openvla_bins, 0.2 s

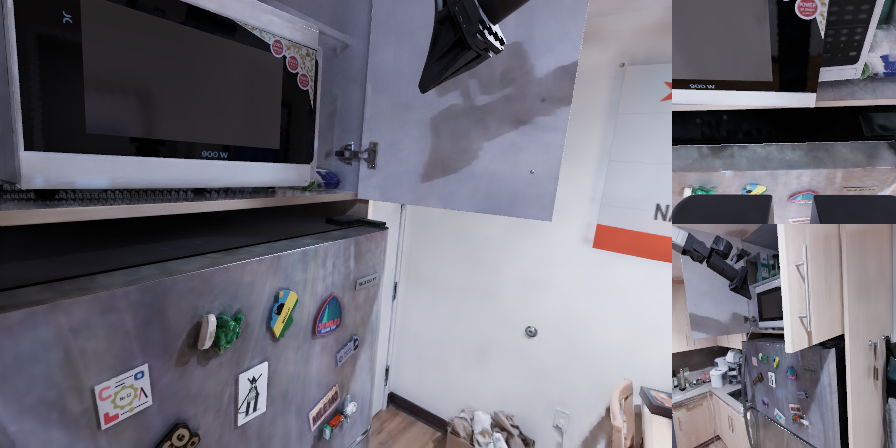R 116 -175 460, -69 34 64, 65 -8 75, 0. Camera 69, 6 -98 -17

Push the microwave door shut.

115 133 146 138 126 141 0
